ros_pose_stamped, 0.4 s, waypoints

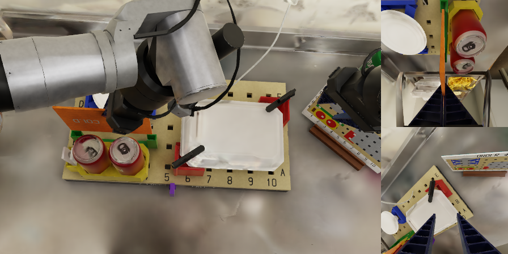R 425 -254 241, 33 11 -94, -59 -76 -29, 39. L 394 159 230, 1 47 -88, -100 -2 -1, 4. Camera 149 13 857, 34 -2 -94, 5 -100 3
right_pose: {position: {x: 0.4254, y: -0.2542, z: 0.2407}, orientation: {x: -0.927, y: 0.332, z: -0.137, w: 0.108}}
right_gripper: {position: 0.0392}
left_pose: {position: {x: 0.3941, y: 0.1587, z: 0.2297}, orientation: {x: -0.693, y: 0.679, z: 0.168, w: 0.175}}
left_gripper: {position: 0.0038}

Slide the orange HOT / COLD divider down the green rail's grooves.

right_pose: {position: {x: 0.4254, y: -0.2539, z: 0.2407}, orientation: {x: -0.927, y: 0.332, z: -0.137, w: 0.107}}
right_gripper: {position: 0.0403}
left_pose: {position: {x: 0.3938, y: 0.1581, z: 0.2113}, orientation: {x: -0.693, y: 0.679, z: 0.167, w: 0.176}}
left_gripper: {position: 0.0000}
